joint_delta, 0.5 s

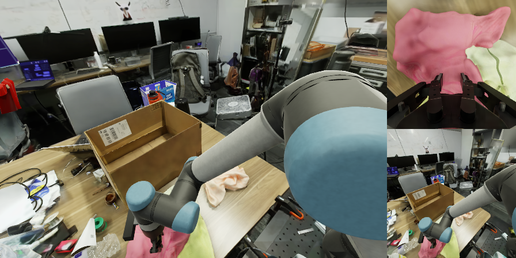R joints -166 -54 104 -140 -90 -25, 549 274 47, 0 0 -100, 63 -78 0, 35. Camera 258 402 738, 48 -65 -59, -83 -55 -7

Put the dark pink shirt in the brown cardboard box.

R500464492545500500465
